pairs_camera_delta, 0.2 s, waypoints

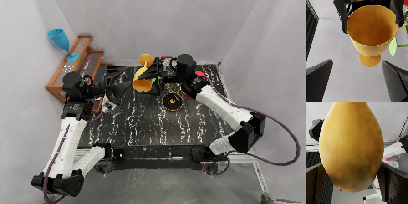R -43 -78 555, -100 3 8, 8 57 82, 84. L -109 -103 542, 97 -22 9, 3 50 87, 88. Camera 851, -3 -51 -86

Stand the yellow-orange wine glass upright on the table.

R: position x=+5 y=-9 z=-19 rotation rx=+3.3 ry=-2.8 rz=-0.2 grip=-22 | L: position x=+2 y=-5 z=+11 rotation rx=-2.4 ry=-1.0 rz=-0.8 grip=+1
